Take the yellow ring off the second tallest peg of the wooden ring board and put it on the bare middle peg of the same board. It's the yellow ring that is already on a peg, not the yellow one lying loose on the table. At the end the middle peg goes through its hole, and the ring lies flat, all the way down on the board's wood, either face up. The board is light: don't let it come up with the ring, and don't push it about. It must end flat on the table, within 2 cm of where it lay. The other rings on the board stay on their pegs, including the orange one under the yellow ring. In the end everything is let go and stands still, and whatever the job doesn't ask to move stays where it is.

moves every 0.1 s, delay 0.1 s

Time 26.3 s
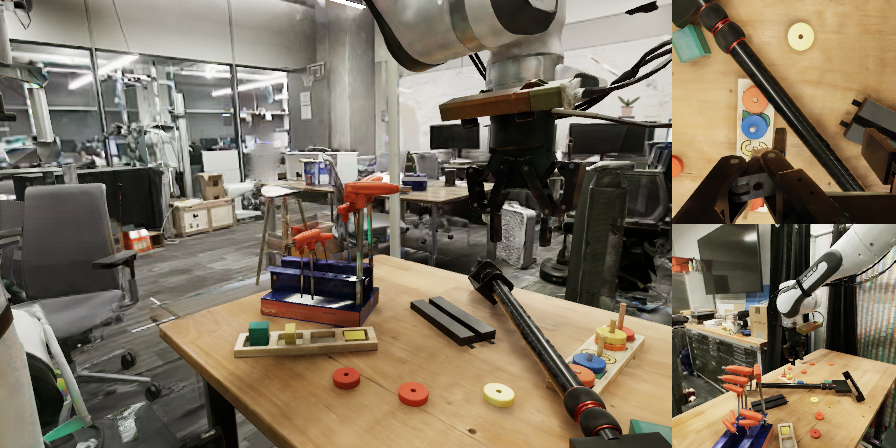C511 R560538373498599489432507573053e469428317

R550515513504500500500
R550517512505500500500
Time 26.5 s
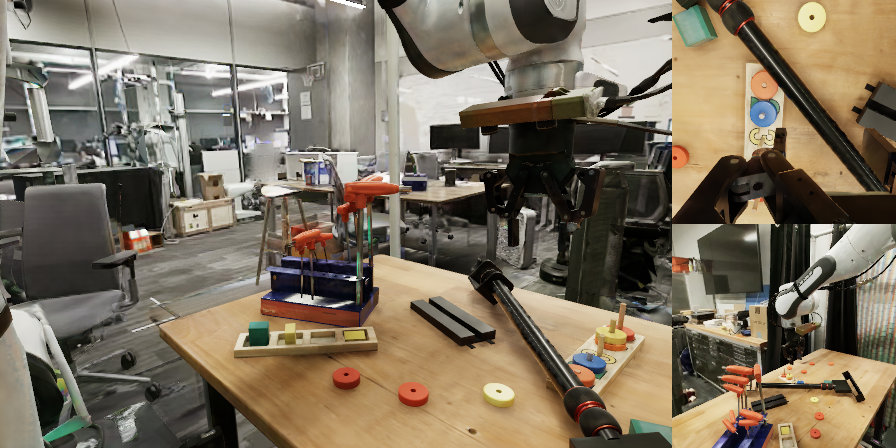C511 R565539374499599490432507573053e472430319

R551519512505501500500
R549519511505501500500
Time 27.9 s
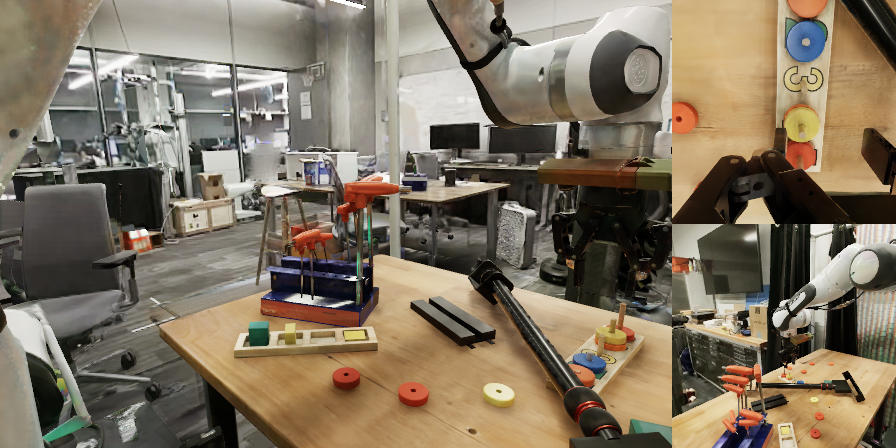C511 R590556378499600497435502576053e492446326

R513506504503500500500
R511504504503499499500
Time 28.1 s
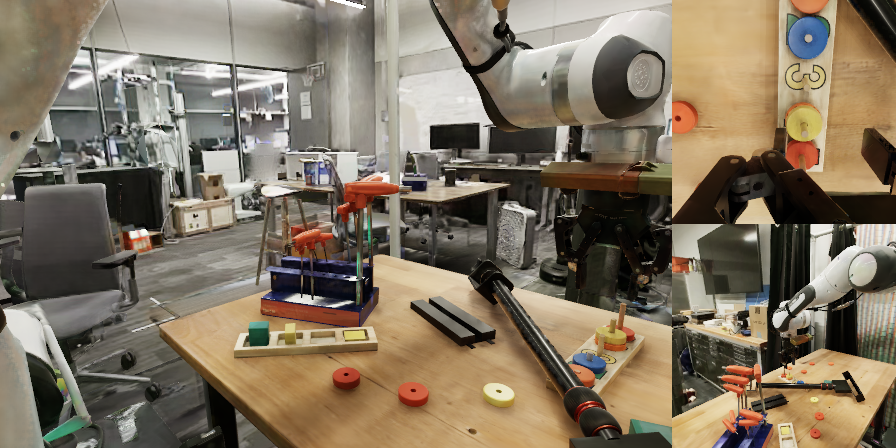C511 R591558378499600498436501577053e493447327

R509502504503499499500
R507500504503499500500
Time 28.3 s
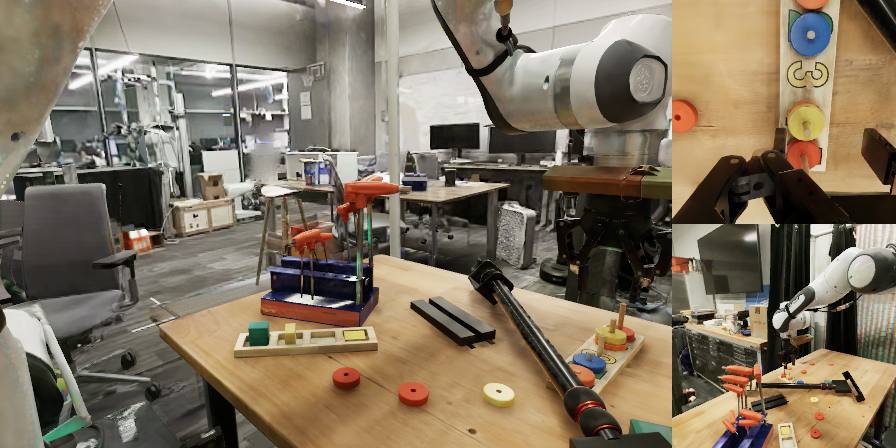C511 R592558378499600498436501577053e494448327

R506499503
R506498503
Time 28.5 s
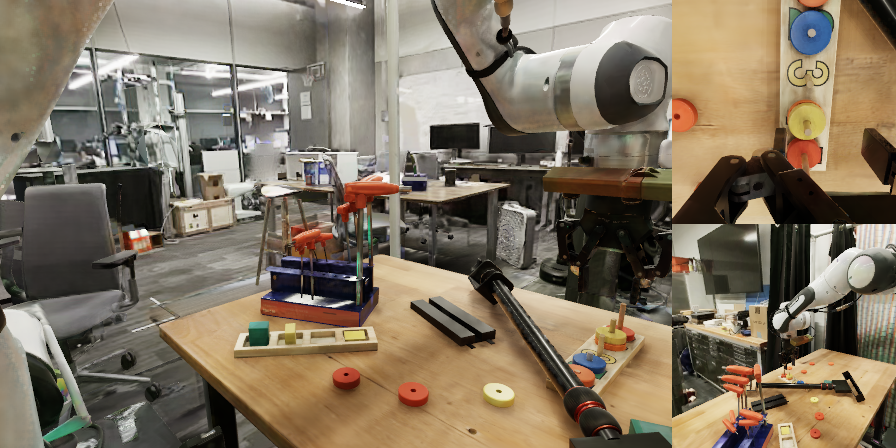C511 R592558379499600498436501577053e494448327

R506499503
R505499503
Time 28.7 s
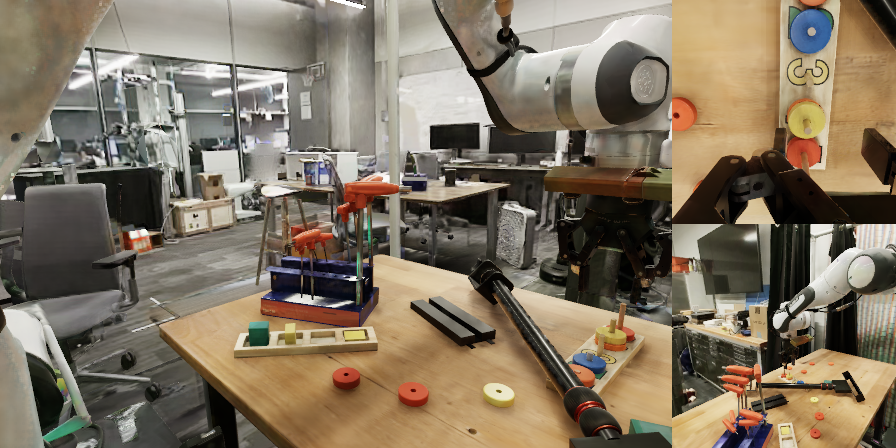C511 R592558379499600499436500577053e494448327

R504500502
R502501502
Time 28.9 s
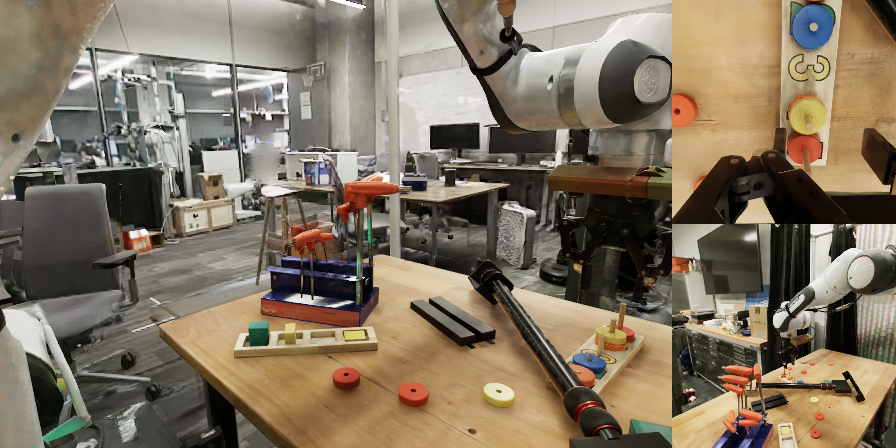C511 R593558379499600500435500576053e494448326

hold
hold
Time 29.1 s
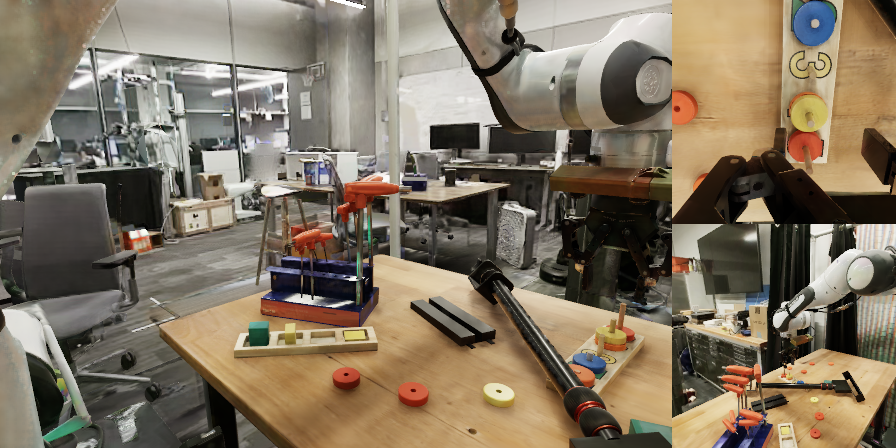C511 R594558379499600500435499576053e495449327

hold
hold
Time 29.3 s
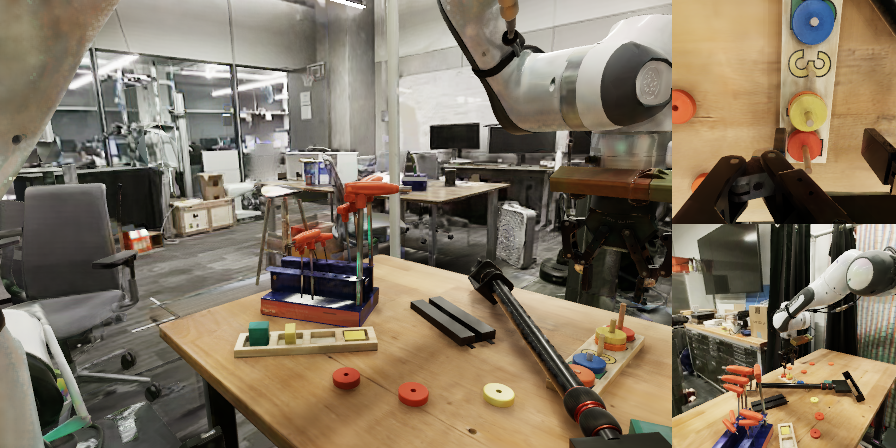C511 R594558379499600500435499576053e495449327

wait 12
R501511498
R502520497500502500500
R504527497
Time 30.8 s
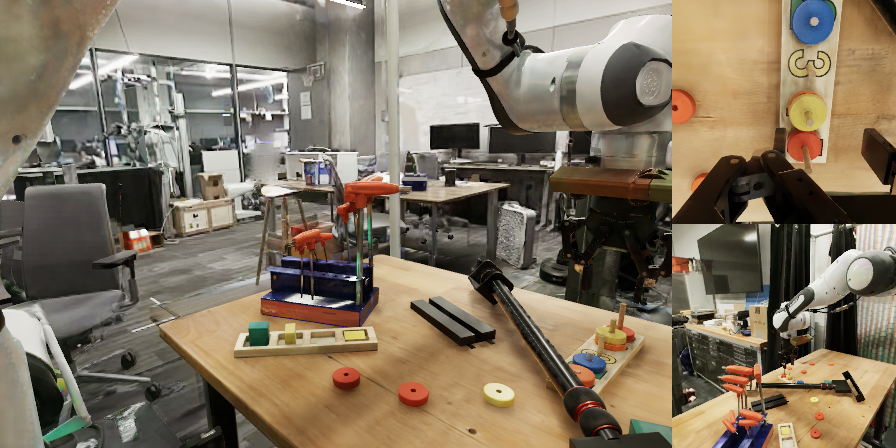C511 R594559379499600500435499576053e495449327

R505527498
R506526500
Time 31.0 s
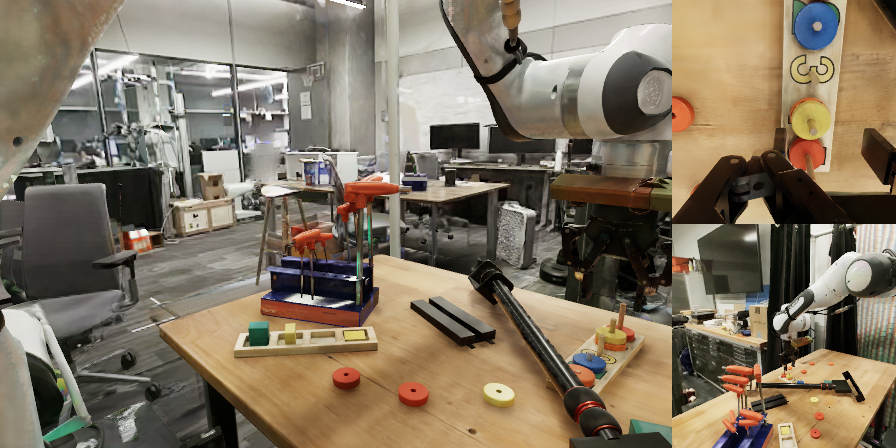C511 R593563378498600500436499577053e496451327

R506522502
R505518503
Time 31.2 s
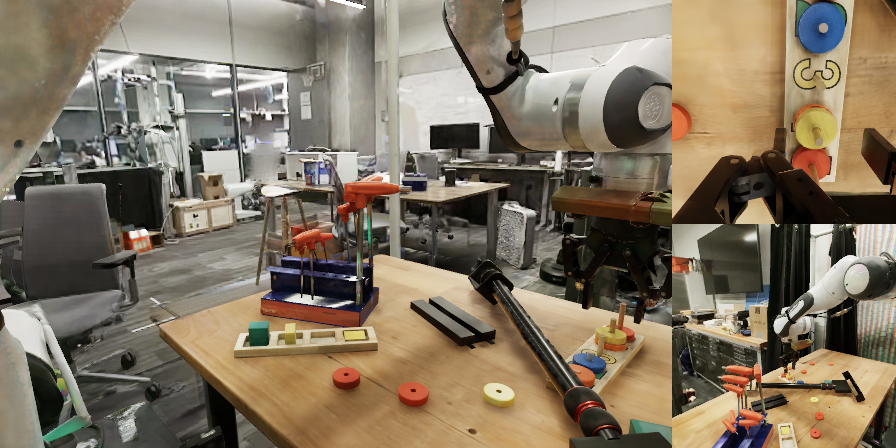C511 R594566378497600500436499577053e497452327

R505515503
R505514503
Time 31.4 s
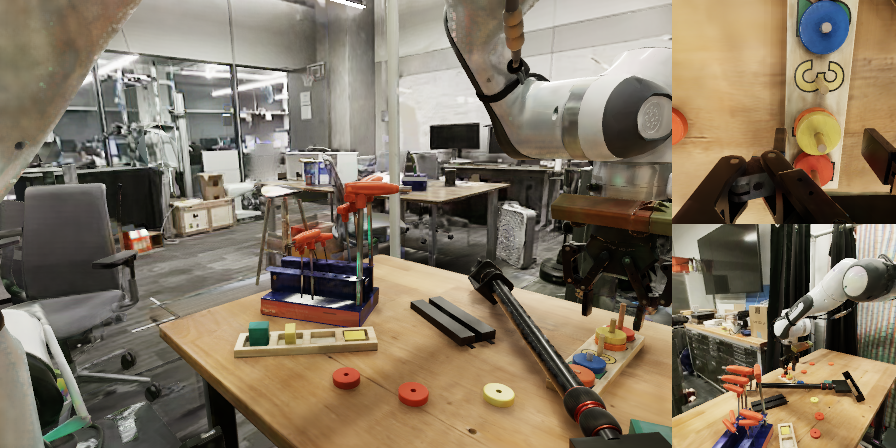C511 R594568378497600500436499577053e498453328

R505513503
R505513503
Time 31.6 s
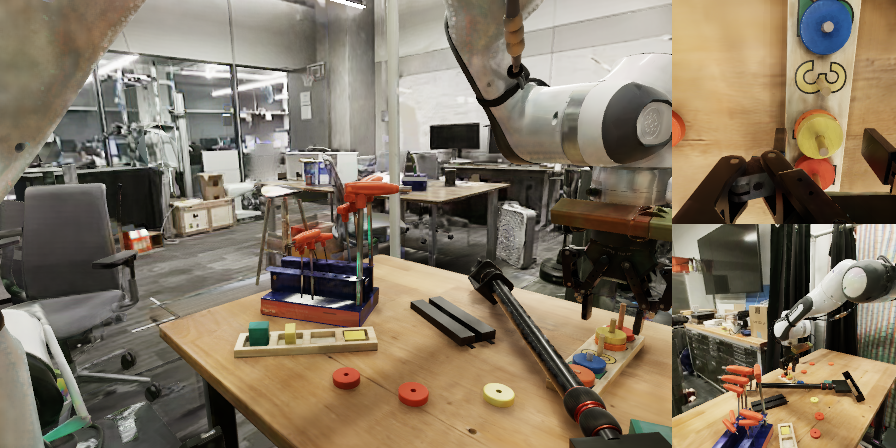C511 R594569378498600500436499577053e498453328

R505512503
R505510503
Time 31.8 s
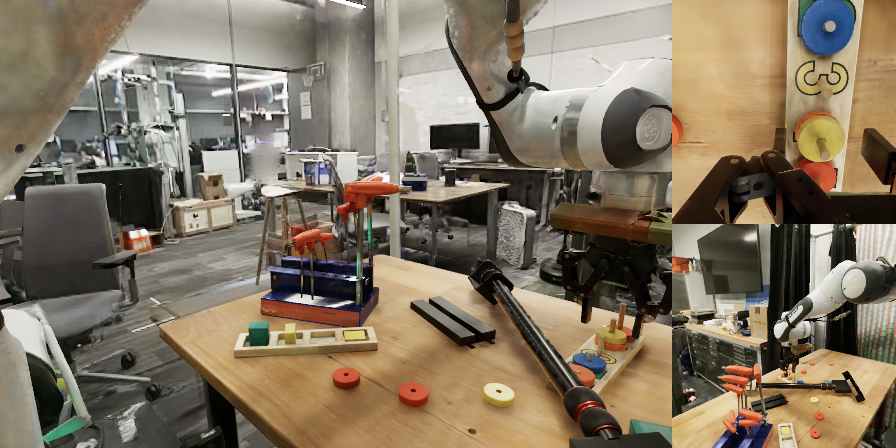C511 R594571378498600500436499577053e499454328

R505507503
R505505503
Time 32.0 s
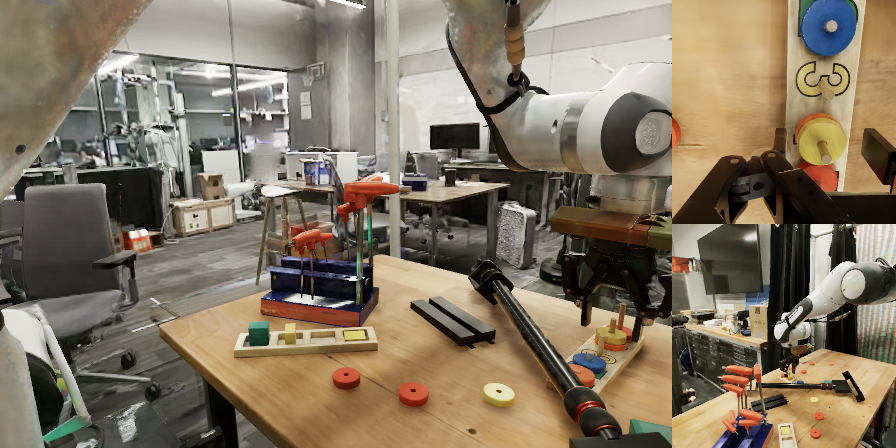C511 R594572378497600500436499577053e499454328

R505504503
R504504502
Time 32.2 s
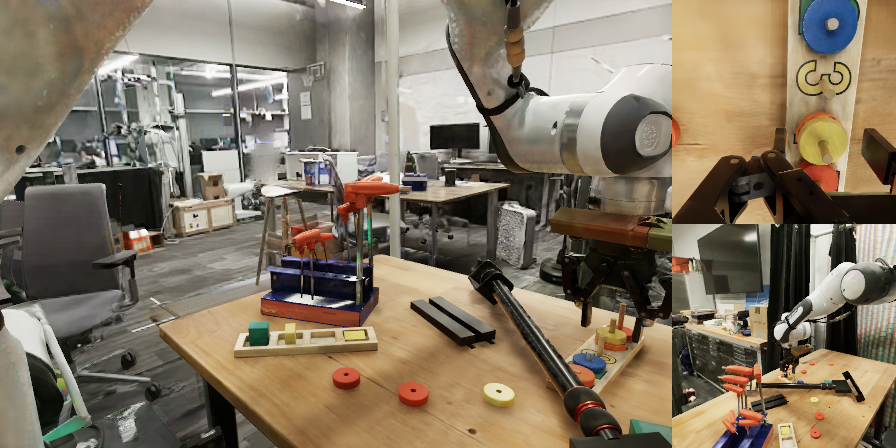C511 R594572378498600500436499577053e499455328

R502503501
R501502501
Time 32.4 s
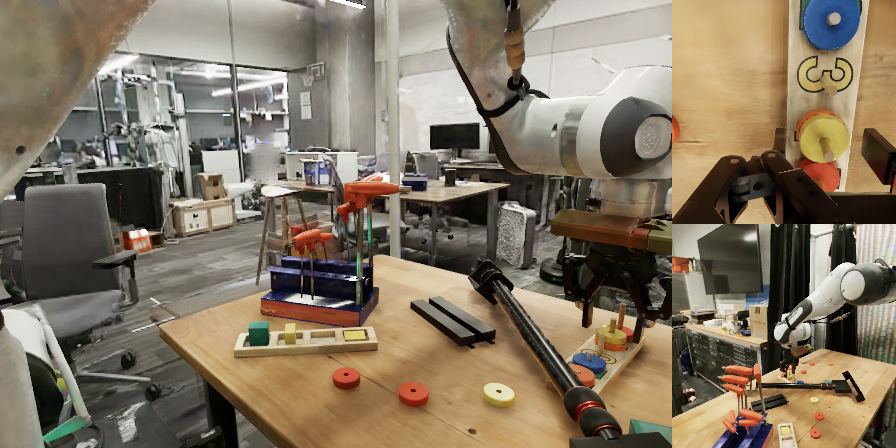C511 R595572378499600501436499577053e499455328

hold
hold
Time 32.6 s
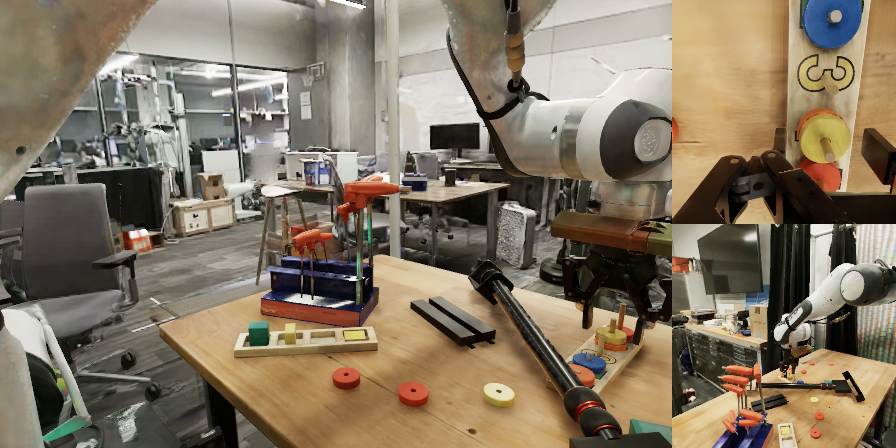C511 R595573379499600501436499577053e499455328

hold
hold
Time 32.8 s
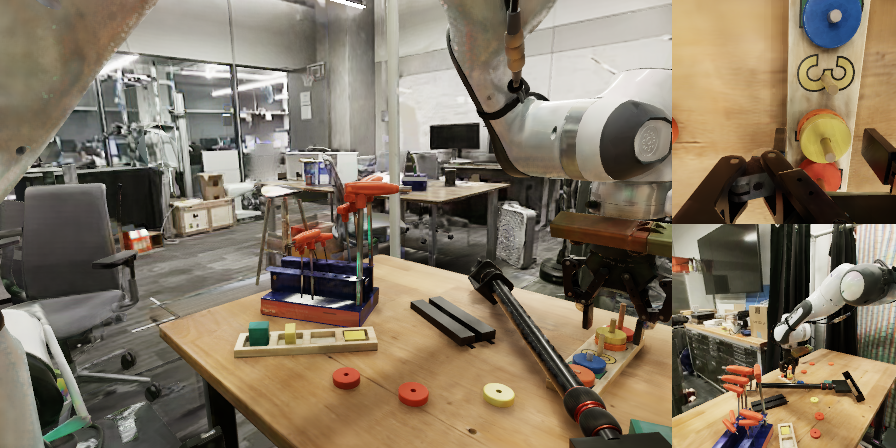C511 R595573379499600501437499577053e499455328

R500499500499500500460
R500499500499500500460
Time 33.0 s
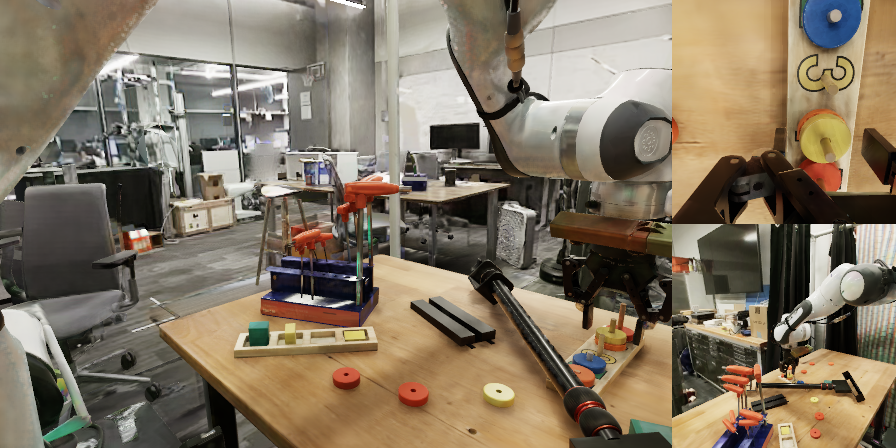C511 R595573379499600501437499577050e499455328

R500499500499500500460
R500499500499500500460
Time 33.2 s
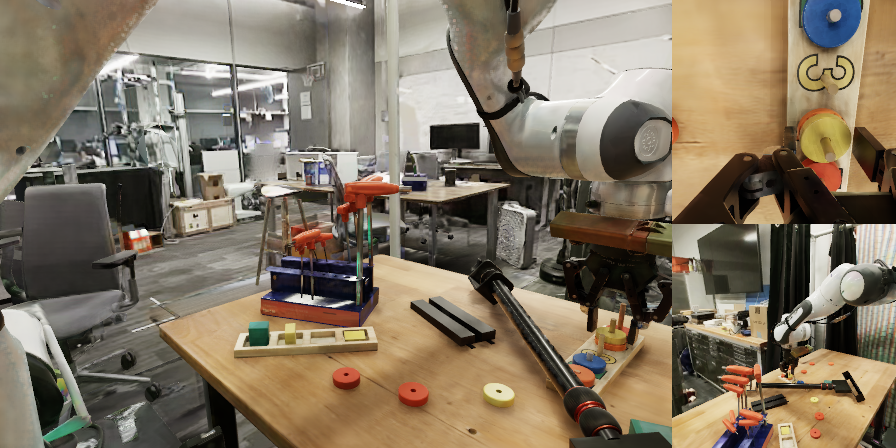C511 R595573379499600501437499578036e499455328

R499499500499500500465
R499500499499500500465
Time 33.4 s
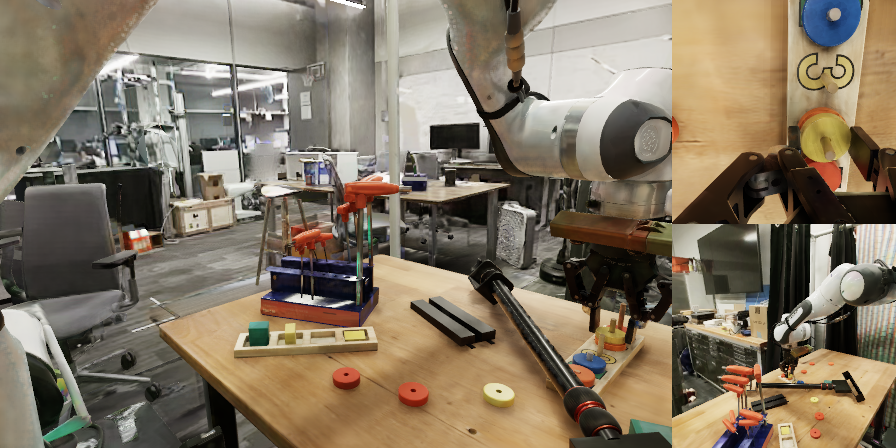C511 R595573379499600501437499578036e499455328

R499500499499500500465
hold
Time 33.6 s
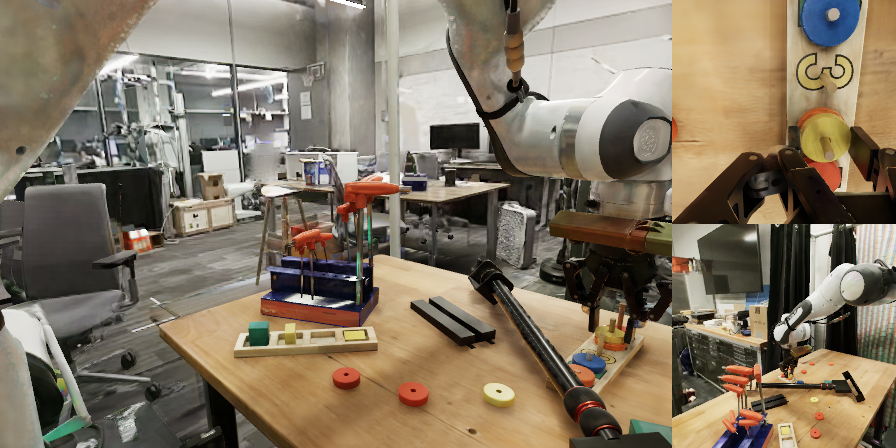C511 R595573379499600501437499578036e499455328

hold
R500500498
hold
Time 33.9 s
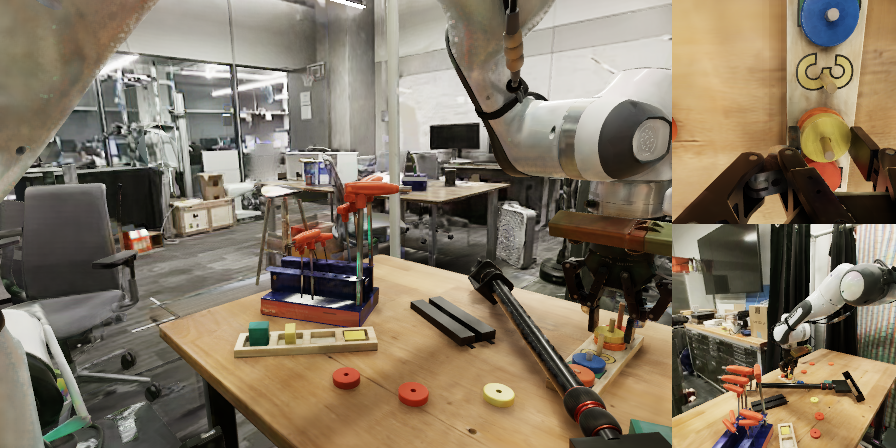C511 R595573379500600501437499578036e499455329

hold
R500496498
R499493499
R499487499
R499482499
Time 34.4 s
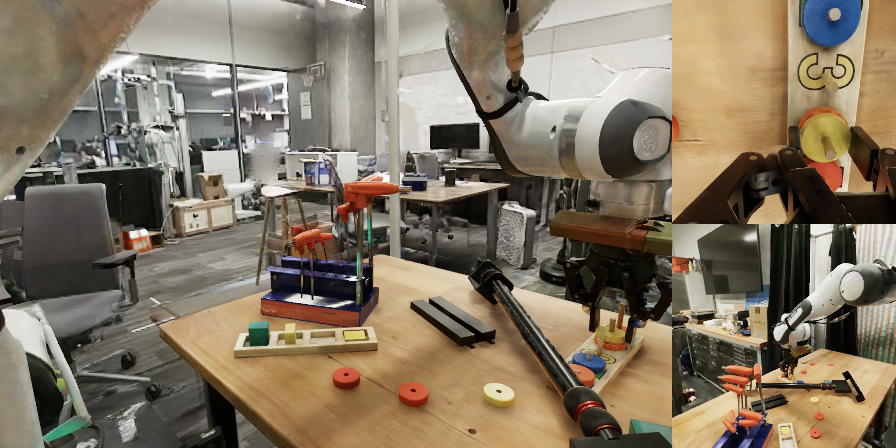C511 R595573379500600500437499578036e499455329

R498477498
R497474498
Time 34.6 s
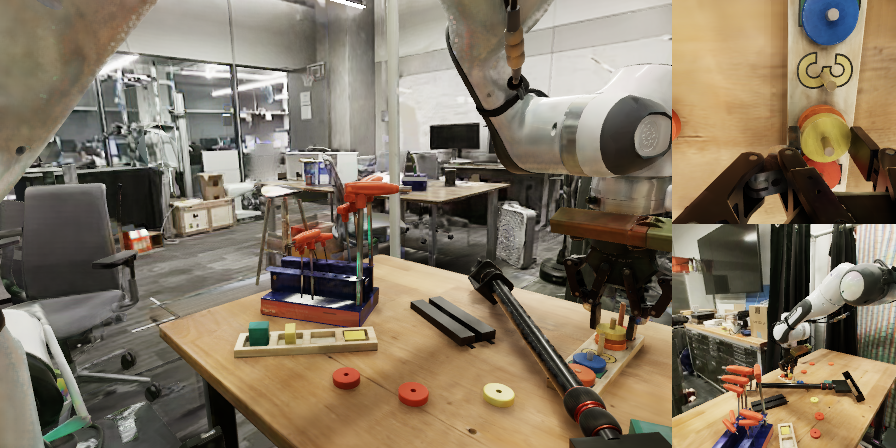C511 R596571379500600500437499578036e499455329

R496473497
R496473497
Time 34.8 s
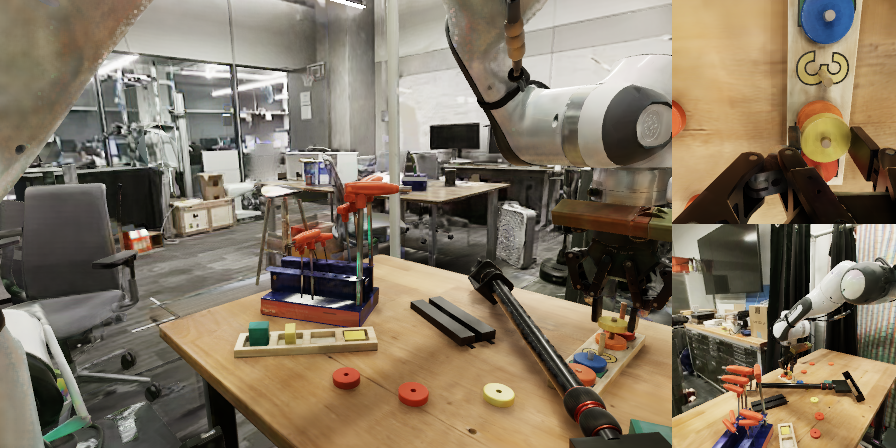C511 R596567379500600501437499578036e498454328

R495477496
R493481496
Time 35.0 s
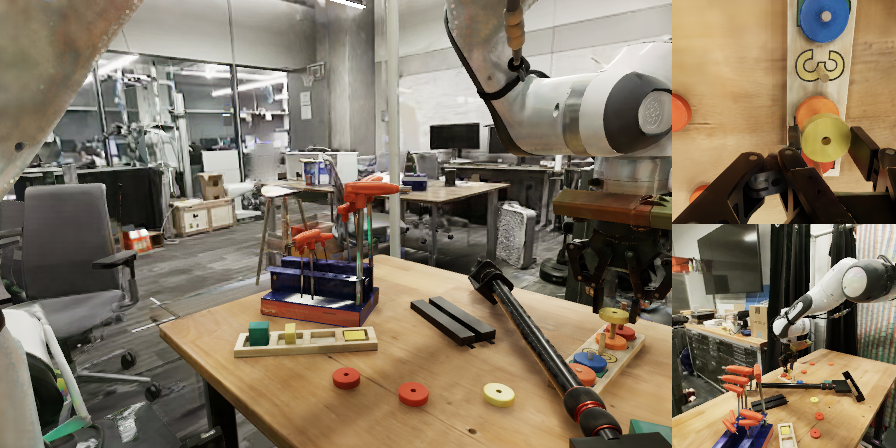C511 R596564379500600501437499578036e497452328

R488488491
R483494486
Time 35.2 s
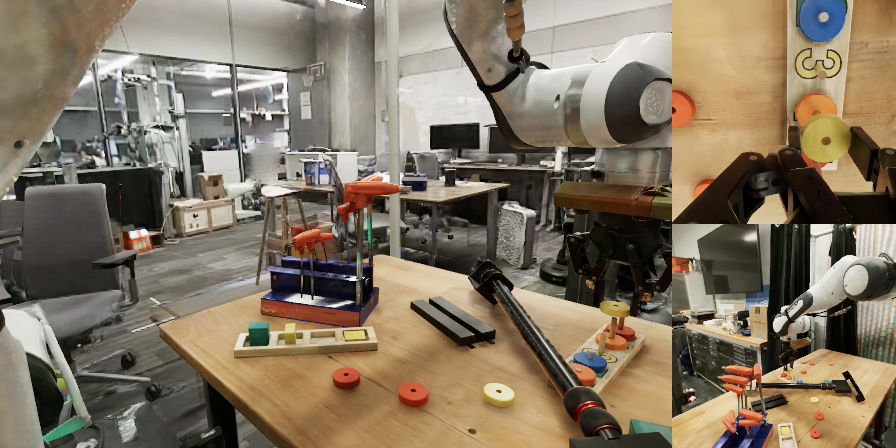C511 R596562379500600501437499578036e497452327

R482497486
R480499485
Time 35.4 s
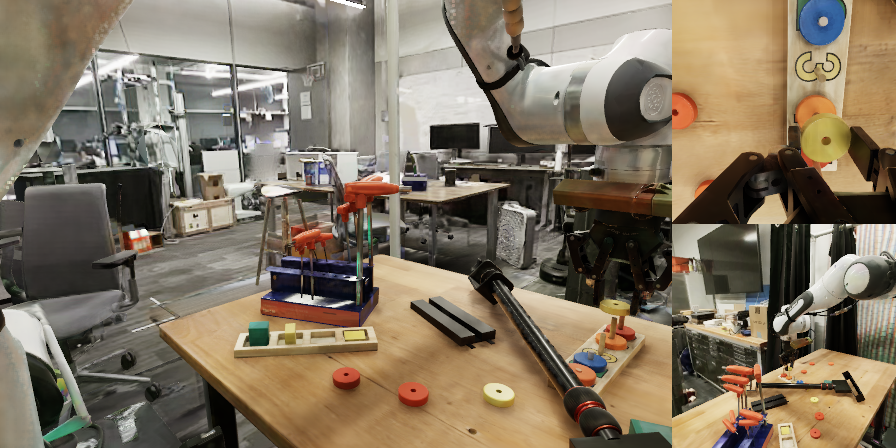C511 R595563378499600500437499578036e496451327

R481500486
R483501487
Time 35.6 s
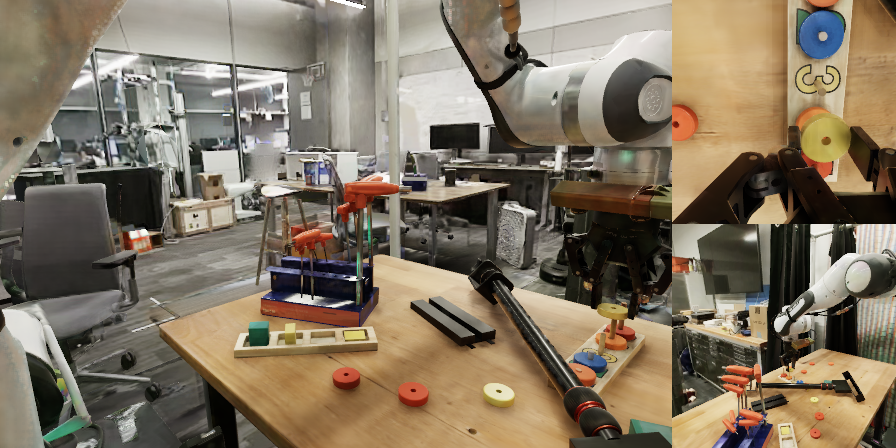C511 R593563377498600499437499578036e496450327

R484501488
R487502489
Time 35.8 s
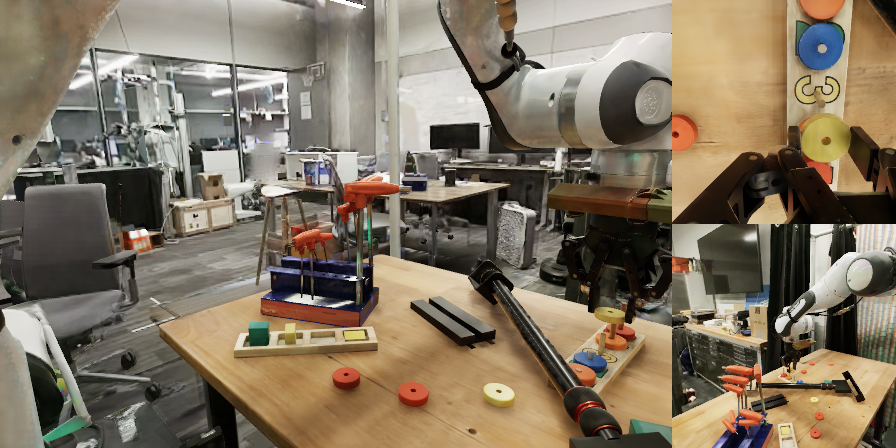C511 R591564375498600499438499578036e495449326

R488502491
R490503492
